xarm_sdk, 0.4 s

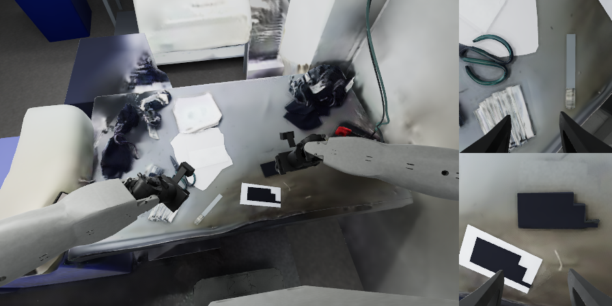R 497 -204 133, 23 15 -96, 13 -98 -12, 58. L 438 174 154, 25 -27 -93, -75 -66 -1, 43. Base. Head -8 61. Camera 170 50 886, 48 -7 -88, -14 -99 0
right.set_servo_cartesian([496.9, -203.8, 132.8, -172.9, -14.0, 5.9])
right.set_gripper_position(546)
left.set_servo_cartesian([438.3, 173.6, 153.8, -179.4, -21.8, -48.6])
left.set_gripper_position(408)
base.move(0.0, 0.0, 0.0)
head.move(-8.4, 60.7)

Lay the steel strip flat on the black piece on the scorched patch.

right.set_servo_cartesian([511.8, -245.9, 153.4, -174.9, -15.7, 12.9])
right.set_gripper_position(565)
left.set_servo_cartesian([430.6, 153.9, 134.2, -179.2, -18.4, -48.3])
left.set_gripper_position(426)
